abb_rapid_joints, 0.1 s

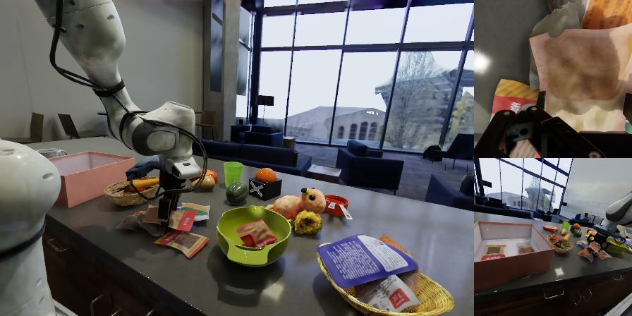R joints 0 -10 -4 -160 18 150 47, 373 -7 31, 1 15 -99, 92 39 7, 78. Camera -127 -444 382, 89 39 -23, 41 -91 4
MoveAbsJ [-0.4,-9.8,-3.5,-160.4,17.6,150.3,46.9], vmax, fine, tool0;
g_MoveTo 78.1;

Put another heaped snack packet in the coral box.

MoveAbsJ [-0.6,-9.7,-3.3,-160.2,16.9,149.7,47.7], vmax, fine, tool0;
g_MoveTo 68.5;
